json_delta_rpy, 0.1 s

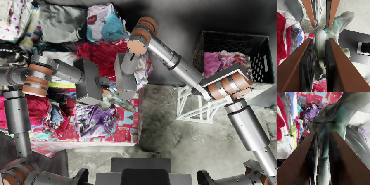R 351 94 532, -6 26 -96, -98 -21 1, 10. L 342 145 554, 10 -43 -90, -98 -22 0, 10. Camera 54 13 1268, 36 1 -93, 1 -100 0

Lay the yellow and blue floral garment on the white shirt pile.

{"right": {"grip": 0.00}, "left": {"grip": 0.00}}
